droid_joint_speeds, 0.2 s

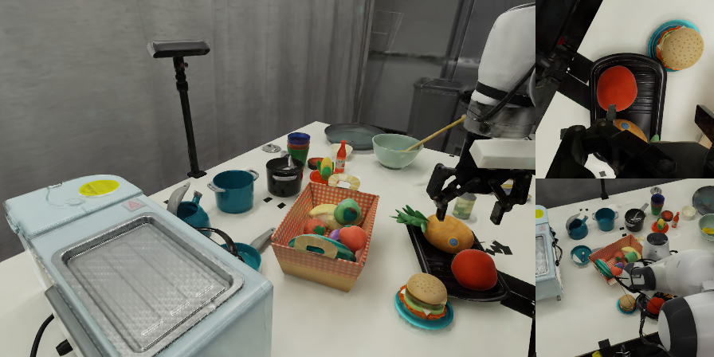R joints 8 -7 -17 -156 -3 147 52, 385 -51 161, -4 2 -100, 85 53 -2, 88. Camera 362 545 502, 56 -68 -47, -77 -64 1

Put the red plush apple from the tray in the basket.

[-0.13, -0.13, 0.01, -0.15, -0.16, 0.01, 0.15, 0.00]
